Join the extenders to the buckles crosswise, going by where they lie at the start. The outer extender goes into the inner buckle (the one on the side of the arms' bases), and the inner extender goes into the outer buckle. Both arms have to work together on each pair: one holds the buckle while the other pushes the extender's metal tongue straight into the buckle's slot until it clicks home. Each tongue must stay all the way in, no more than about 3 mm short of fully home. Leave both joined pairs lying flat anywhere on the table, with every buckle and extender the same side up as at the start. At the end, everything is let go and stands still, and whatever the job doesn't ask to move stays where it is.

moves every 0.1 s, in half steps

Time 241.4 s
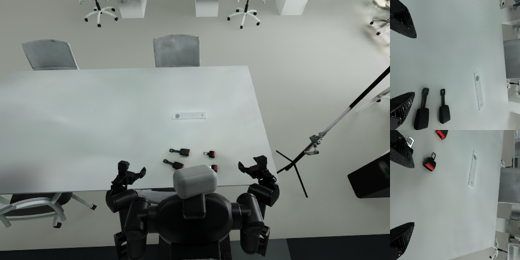C558 R585803385476557578596501529093e577795266 L416805375516560579598502478092e429794258

R485512510499490499478 L518512505497514505477
R469526519497480497478 L539524511494530511477
R460534525496476496482 L549534513492538512481
R460534525496476496492e550490514 L547536511492538512492
R459532523495476497500e554488519 L546536510492536512500
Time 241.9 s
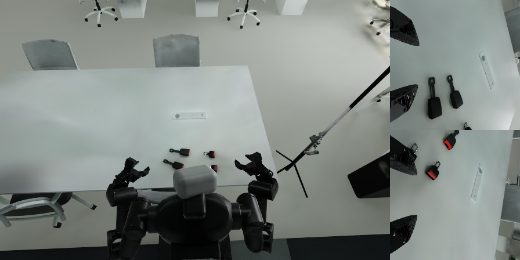C558 R577810390464560572589499545071e584794269 L425811378530565570588509453070e419791259

R466534522495476494500 L549534510492536512500
R463532525495476494500 L549532510492536512500
R462534523496476496500 L549532513492538512500
R460532525496476496500 L547534514492538512500
R460536522495476497500 L546534513492536512500
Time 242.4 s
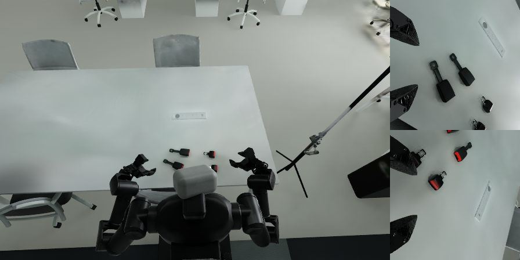C558 R568818396453564561578497563071e593792277 L437819381543573553567514427070e405786267

R460530525496474496500 L547532511492536512500
R462532523496476496500 L547532511493538514500
R460532525496476496500 L546532513493538514500
R460534525495476497500 L545532511492536512500
R463532525495476494500 L543532513493536514500
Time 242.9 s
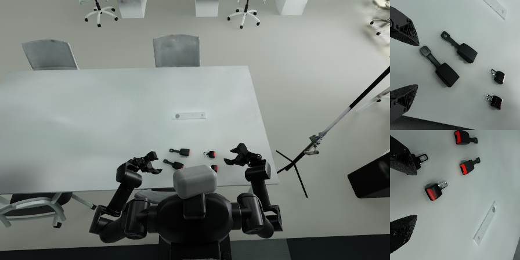C558 R558826402444568547562497578071e598790289 L449827384548581534539515409070e397781282

R463532525495476494500 L544532514493536514500
R463532525496476496500 L546532513492536512500
R465532523496476496500 L546532513493536514500
R465532523496476496500 L543532513493536514500
R464532526496478496500 L546530513492538512500
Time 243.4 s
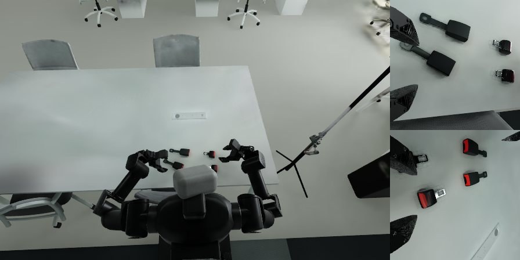C558 R548834407438571532544498590071e599788303 L460835387546588513505512401070e398779300

R466532525495478494500 L546530516492536512500
R465532523495476494500 L546530516493536514500
R467528524498478494500 L543528513495534512500
R470524521497482497500 L536524511495528510500
R474520515497486497500 L528520507495522507500
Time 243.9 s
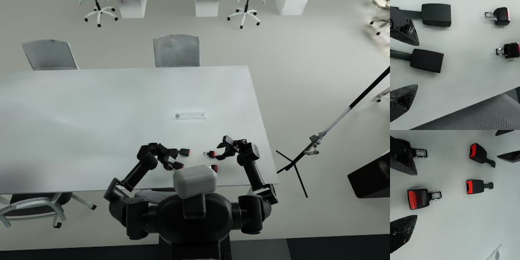C558 R541841413436575519527499596071e596785316 L470842390538592496476506403070e406778315

R484510509499492499500 L515510505497512505500
R487508506499492499500 L512508505498510504500
R487510506499492499500 L514510504498512504500
R484510506499492499500 L514510504497510505500e510488526
R487508506497494500500 L511508504497508503500e506486524
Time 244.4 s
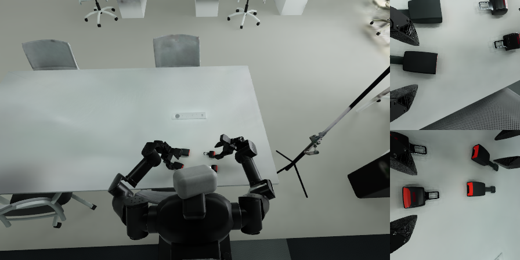C558 R538844415436576513520500598071e593783322 L473844391535593490467502406070e410777321

R488508505499496499500 L508506503500508503500
R490506504500496500500 L508508503500508503500
R490506504500494500500 L510506502498508504500
R491506505499494499500 L507506502498508504500
R490504504 L507504502
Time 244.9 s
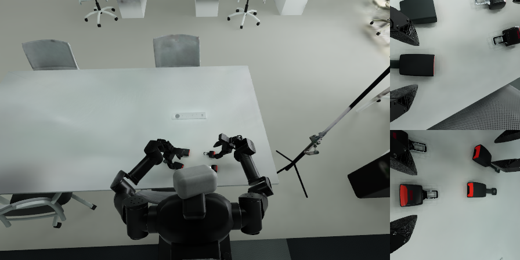C558 R536845416437577511517500599071e591782325 L475846392532594488461501408070e413776325

R493502501
R496502498 Le497492505
Le497492505
hold
hold
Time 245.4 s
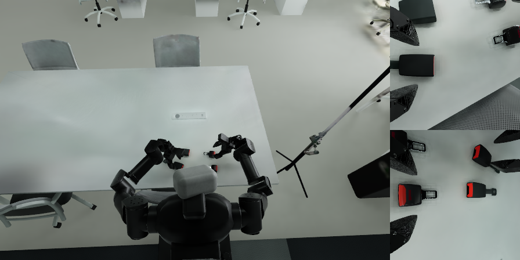C558 R536845416437577510516500599071e591782326 L475846392531594487460501408070e413775326

hold
hold
hold
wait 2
R500518500500498500500 L499518501
R499532499500496500500 L499532501
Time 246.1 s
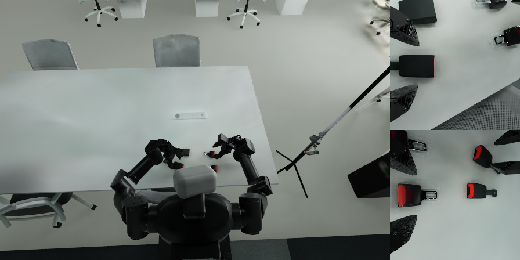C558 R535848416436577509515500599071e590782326 L475848392531594488461501408070e413775326

R501532499 L499532499
R501524501 L500526497
R501522504 L500524497
R500520503 L502522496
R501514501 L502518496
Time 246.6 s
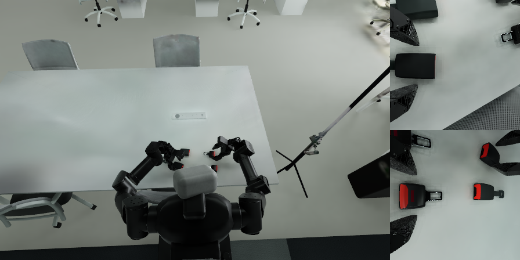C558 R535854415436577509514501599071e588782327 L475854392531594488461501408070e414776326

R501510501 L500514497
R500510503 L500512497
R500510503 L501512499
R500510503 L503512497
R501506504 L500510497
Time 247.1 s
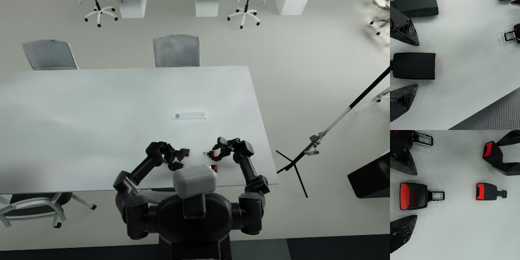C558 R535856415436577509514501599071e587782328 L475856392531594487461501408070e415776326

R500504503500500500460 L500508497500500500460
R500502503500500500460 L501508499500498500460
R501502501500500500460 L503506497499500499460
R501500501500500500460 L503504497499500499460
R501500501500500500460 L500504497499500501460
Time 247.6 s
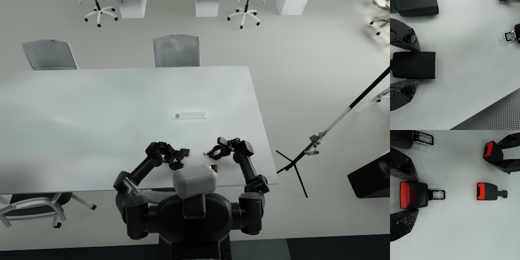C558 R535857416436577508514501599049e587782328 L475857392532594488461501408048e415777326

R501500501500500500460 L500504497499500501460
L502504496
L500504497
L500504497
L500504497
L500504497
L500502497
L500502497
L500504497
L500504497
R485492489 L499494499
R469484480500504500490 L497486500500498500490
R452484467501506501490 L496484504500496500490
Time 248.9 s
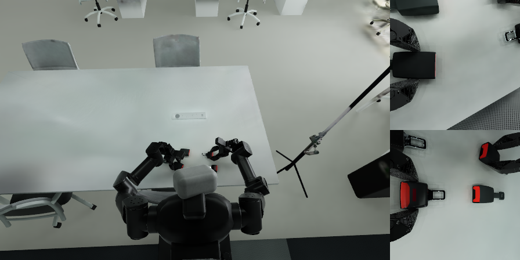C558 R531855413436577509516501599049e586784325 L475856392531594487462500408048e415777326

R446488463503506500490 L492484509501494499490
R447492461 L494486511
R441492461501504501490 L494488511501494499490
R440496460500506500490 L494490511500494500490
R435496456499506501490 L492492512501494499490
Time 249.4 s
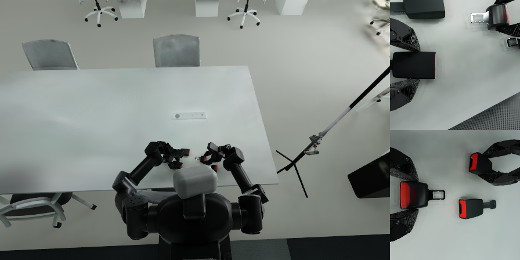C558 R518854403438577513521501598049e584790315 L473855393532594489466500406048e414776325

R454496472 L495492510
R456496472501502501490 L495494510501496499490
R451498466501506499490 L494494511500496500490
R436498458 L492494512500494500490
R452498470501502501490 L496492511
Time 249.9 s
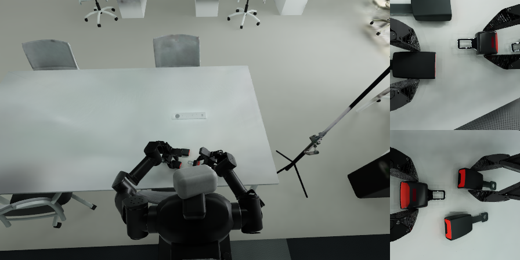C558 R505854395438577515525501597049e580794309 L471855395532594489470499405048e414776325

R467498478 L498492510
R470498478500504500490e502502493 L498492510501496499490
R469498480e503500497 L498492510
R478498485 L499494508
R486498491500502500490 L500494506
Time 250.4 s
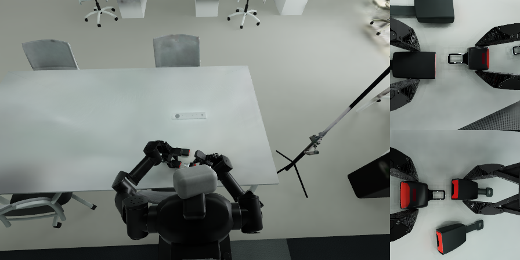C558 R498854391438577517527501596049e578795307 L471855395532594490471500404048e414776325

R486498491 L500494506
R486498493 L500494506
R489498494e508498503 L498494507501498499490
R490498495e511496504 L498496507
R495498497501502499490 L498498504
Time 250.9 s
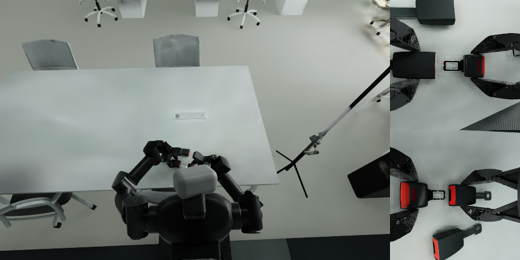C558 R495854389438577517528501596049e578795307 L471854396533594491472500404048e414776325

R495498497
R493498495
R496498498
Re508496503
Re510496505
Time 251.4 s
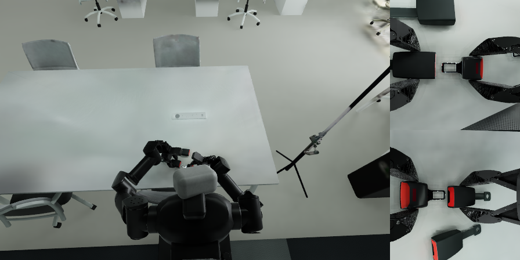C558 R494854388439577518529501596049e578795307 L471854396533594491472500404048e414776325

R503498503
R503498503
hold
hold
hold
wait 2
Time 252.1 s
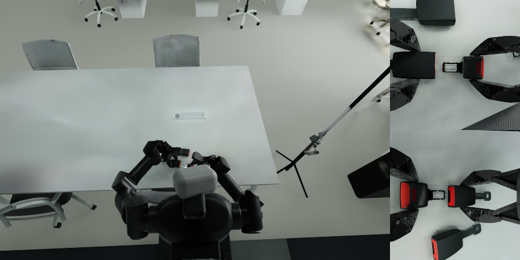C558 R495854389439577518529501596049e579795307 L471854396533594491472500404048e414776325

hold
R496502501
R493502504501502501490
R487502503
R479500503
R477500504
R478498506e496494520
